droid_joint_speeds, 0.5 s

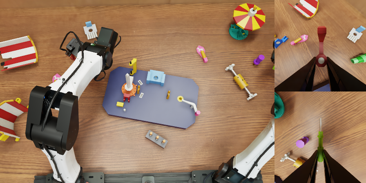R joints -31 129 111 -62 1 -2, 412 -504 87, 14 -11 -98, -49 -87 2, 13. L joints -17 112 81 -46 -36 -69, 419 229 95, 33 51 -80, 83 -55 -1, 27. Camera 30 36 886, 33 -1 -94, -2 -100 0

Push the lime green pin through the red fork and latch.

[0.19, -0.38, -0.43, 0.08, 0.00, -0.26, 0.90, -0.16, -0.41, -0.43, 0.12, 0.14, 0.33, 1.00]
